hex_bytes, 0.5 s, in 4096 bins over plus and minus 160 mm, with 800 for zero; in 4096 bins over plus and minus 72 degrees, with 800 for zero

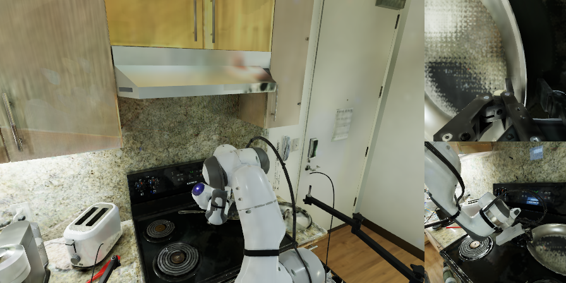R 39 818 1061, 31 84 44, -48 54 -69, 34. Camera 903, 0 31 95, 100 0 0

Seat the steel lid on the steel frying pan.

7F67674E28058047FF9BA
